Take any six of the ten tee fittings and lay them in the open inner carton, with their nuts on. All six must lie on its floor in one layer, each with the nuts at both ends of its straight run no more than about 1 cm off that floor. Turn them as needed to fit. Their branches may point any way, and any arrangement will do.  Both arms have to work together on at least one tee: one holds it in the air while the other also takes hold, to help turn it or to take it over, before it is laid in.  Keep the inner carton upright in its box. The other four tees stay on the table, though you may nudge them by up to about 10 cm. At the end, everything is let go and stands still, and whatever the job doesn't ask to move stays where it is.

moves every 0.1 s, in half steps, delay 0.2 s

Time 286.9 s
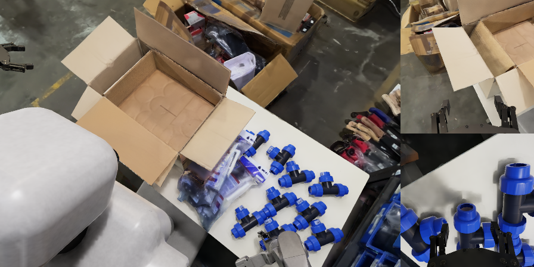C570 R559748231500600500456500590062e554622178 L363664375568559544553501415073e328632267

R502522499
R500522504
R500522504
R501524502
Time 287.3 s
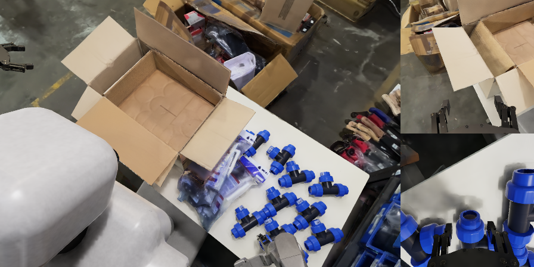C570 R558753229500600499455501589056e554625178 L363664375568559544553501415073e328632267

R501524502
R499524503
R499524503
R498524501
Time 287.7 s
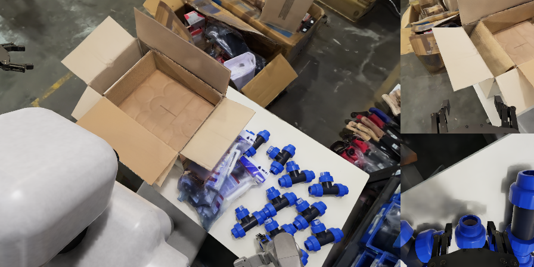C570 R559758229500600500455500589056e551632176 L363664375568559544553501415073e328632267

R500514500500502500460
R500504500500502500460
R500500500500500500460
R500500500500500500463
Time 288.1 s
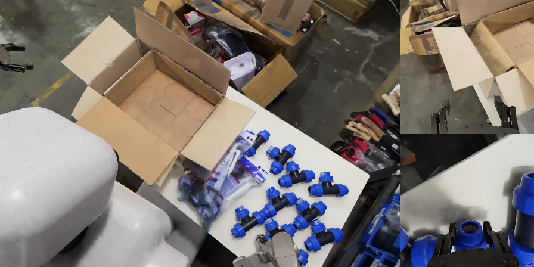C570 R559761230500600500456500590041e549637175 L363664375568559544553501415073e328632267

R500500500500500500463
R500500500500500500463
R500490500
R500480500
R501476502
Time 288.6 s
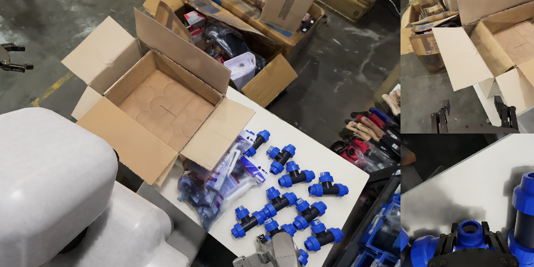C570 R559761229500600500456500590038e549636175 L363664375568559544553501415073e328632267

R500476500
R500474500
R500474500
R500474500
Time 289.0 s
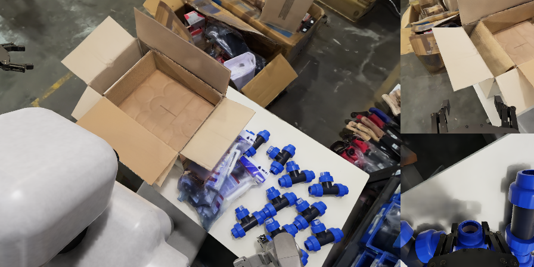C570 R559756229500600500456500590038e552630176 L363664375568559544553501415073e328632267

R500476500
R499476498
R498476497
R499476494e452534433
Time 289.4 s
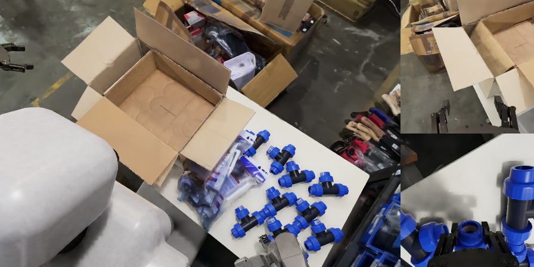C570 R559751230500600500457500590038e556621181 L363664375568559544553501415073e328632267

R504474491e419574378
R500470516e406596360
R494466526e403600362
R495474524e407602373
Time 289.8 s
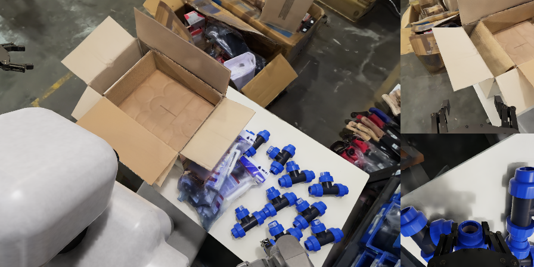C570 R559747226500600498456502590038e560612187 L363664375568559544553501415073e328632267

R497482523e412602382
R498488520e417604391
R498492520e421602398
R498494520e426598406
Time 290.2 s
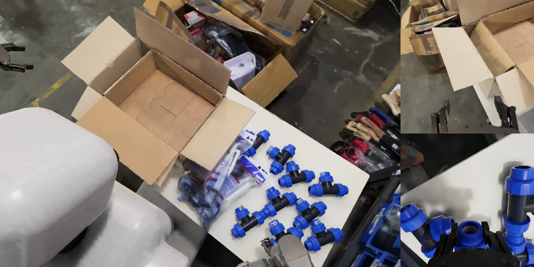C570 R559745227500600498456502590038e558612183 L363664375568559544553501415073e328632267

R499496519e430594413
R501496518e434588420
R499498522e439584429
R495500524e448576442
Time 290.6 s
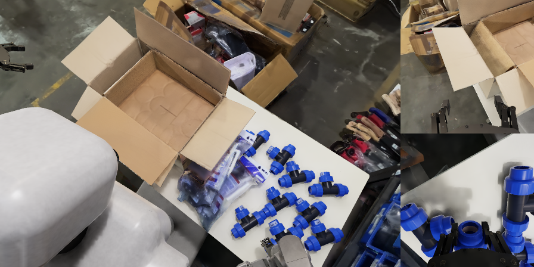C570 R559744227500600498456502590038e555615179 L363664375568559544553501415073e328632267

R497500523e457564453
R502498515e462552462
R503498505e466546464
Re466544464
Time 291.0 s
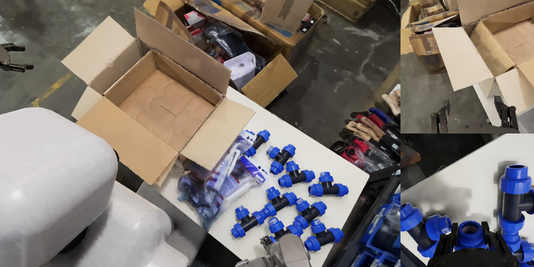C570 R558744229500600500456500590038e553619175 L363664375568559544553501415073e328632267

Re466544464
Re466544464
Re466544464
R498498508501500502490e501500502
R494490529508498507490e502498503
R486480561519496512490e506496506
R481466592527494519490e509494511
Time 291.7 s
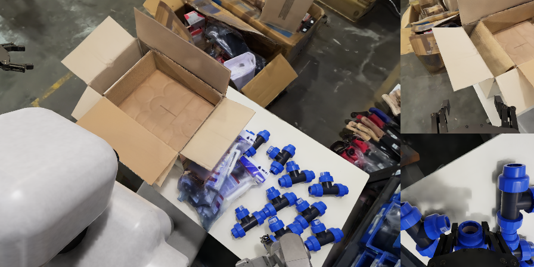C570 R558743231499600501456498590037e553619176 L363664375568559544553501415073e328632267

R469448615534490524490e512492516
R461428633541490527490e513492518
R448406643545488534490e514492520
R437382649550486538490e516494523
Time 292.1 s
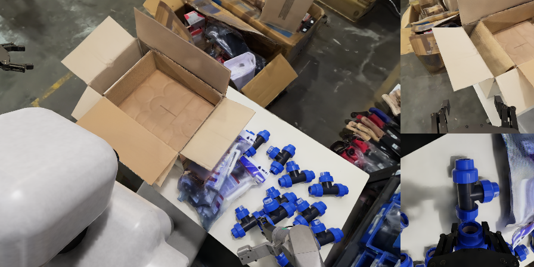C570 R552735251482596522453472584037e554617178 L363664375568559544553501415073e328632267

R430356648552486542490e516496523
R425336635554486545490e516498523
R428318620555484547490e514500524
R431308597550484547490e514500524
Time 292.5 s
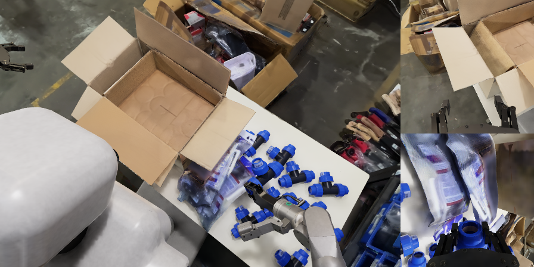C570 R535704284449568553463427558037e558616183 L363664375568559544553501415073e328632267

R440306576547484547490e513502523
R451310556545484543490e511502519
R465328536538486538490e509504516
R475356521530488532490e507506512
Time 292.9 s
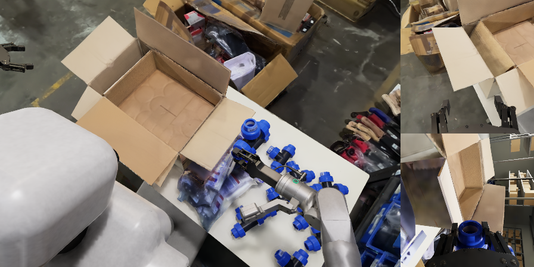C570 R523669299428531562485406529037e560616186 L363664375568559544553501415073e328632267

R484396509521492525490e505506509
R493438504513496515490e502506503
R498476501506498506490e501504502
R499492503
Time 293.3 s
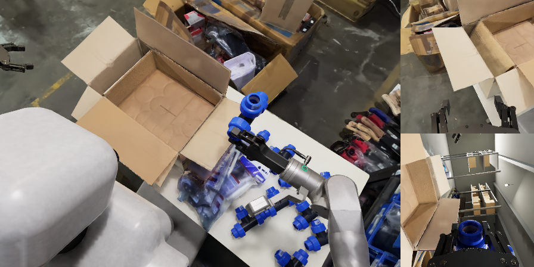C570 R518643302420503559503401510037e561617189 L363664375568559544553501415073e328632267

hold
hold
hold
hold
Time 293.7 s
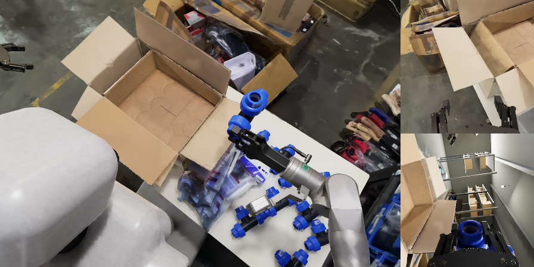C570 R518641303419501559505400508037e561617189 L363664375568559544553501415073e328632267

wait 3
L503502501e500502500
L507504500500500496500e501506502
L515510503500500493500e504514502
L521514504500500488500e505524504
L531518505500502484500e506532506
L541520507500502479500e508536509
L552522510499502478500e511542512
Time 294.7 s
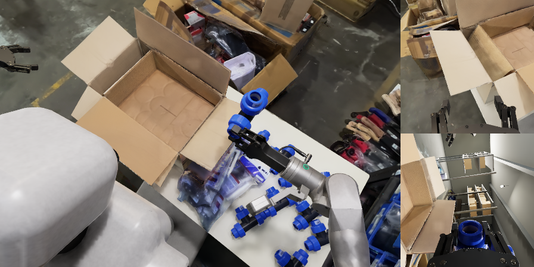C570 R518641303419501559505400508037e561617189 L367666375572554543553497415073e329635267

L562524511498504476500e513548515
L574520513499506473500e516554521
L586518513499506470500e520556523
L598512515500508468500e525558527
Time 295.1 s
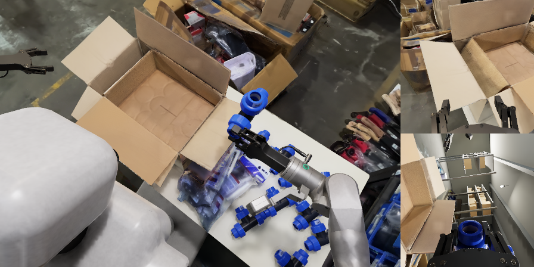C570 R518641303419501559505400508037e561617189 L378671377581543541550488414073e331644270

L611508513499512466500e529560534
L621498514501514465500e534560543
L630490511501516465500e537558548
L639480506500518468500e541554552
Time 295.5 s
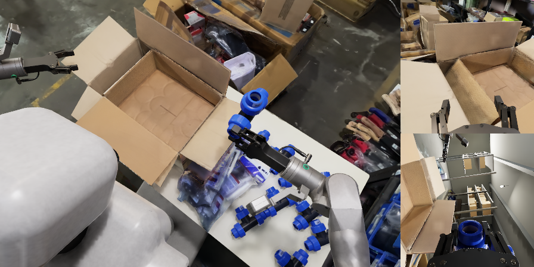C570 R518641303419501559505400508037e561617189 L399673380591523535540477411073e336655277

L648468501500520468500e545550559
L656456494500524468500e549544566
L657448484502526471500e552538571
L657438477503528473500e554530575
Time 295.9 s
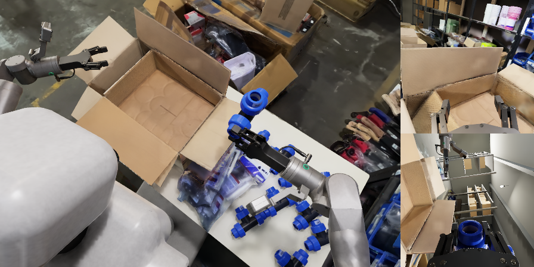C570 R518641303419501559505400508037e561617189 L427669380597501522522469407073e344665287

L656430466504530475500e556522578
L650428456506532478500e559512579
L644426445506532483500e559504579
L637424438506532487500e559494579
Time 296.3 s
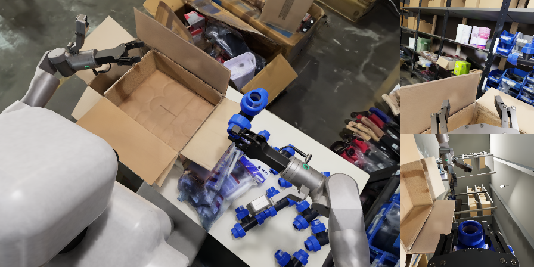C570 R518641303419501559505400508037e561617189 L458656375598483502497469405073e355671302

L630426428508532491500e558484577
L619432423509530492500e555476577
L607438418511530496500e552468571
L595448416513528499500e550462568
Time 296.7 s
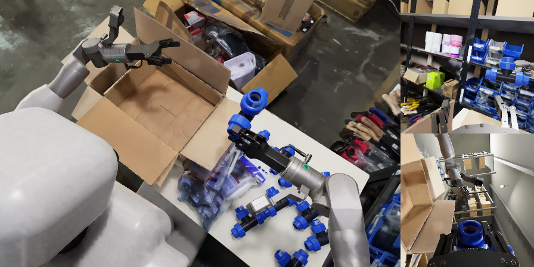C570 R518641303419501559505400508037e561617189 L485642362595475480473474407073e367669318

L585456419513526502500e547456563
L574466421512524505500e544452558
L565474424515522505500e541450552
L555484432516518507500e536448546
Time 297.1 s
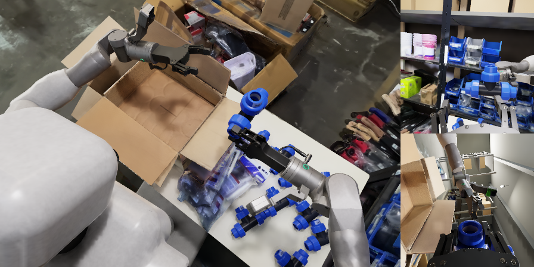C570 R518641303419501559505400508037e561617189 L504632345589477460456481412073e376662331

L548492438515516510500e532446539
L538498446513514511500e527448535
L533502456512510509500e523450528
L526506465512508509500e518454524
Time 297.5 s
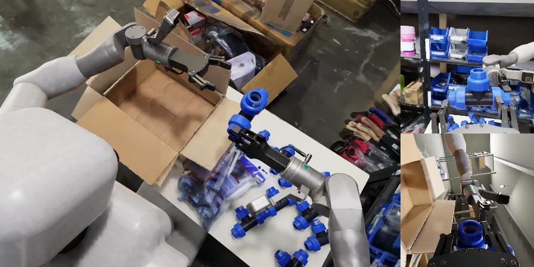C570 R518641303419501559505400508037e561617189 L515630332584486448446486417073e383652340

L520506470512506509500e515460519
L515506478511506507500e513466515
L511506482507504505500e511472512
L507506489505502504500e507478508
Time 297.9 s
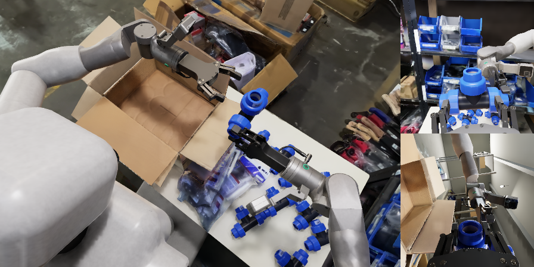C570 R518641303419501559505400508037e561617189 L519631325582496443442489419073e387643344

L505504493e505488504
Le504494502
hold
hold
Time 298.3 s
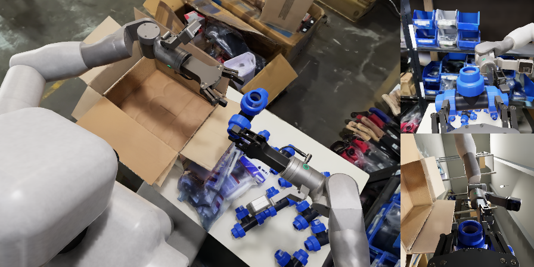C570 R518641303419501559505400508037e561617189 L521632323581500441442490420073e388639346

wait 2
R493500504 L509496495
R485500511 L516494491
R479502512 L518496487
R479502512 L518498487497500499500
